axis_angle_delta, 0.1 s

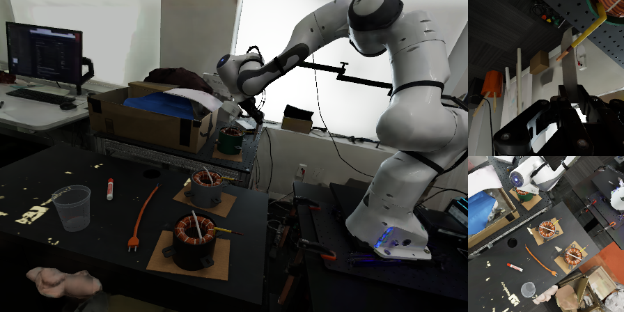R 388 -485 260, -54 -44 -72, 62 -78 1, 19. Camera 406 577 572, 6 -90 -44, -98 -14 16

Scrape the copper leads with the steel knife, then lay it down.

position: 2.8 -0.1 -0.4; rotation: -0.19 0.96 0.20 2.0; gripper: 0.0
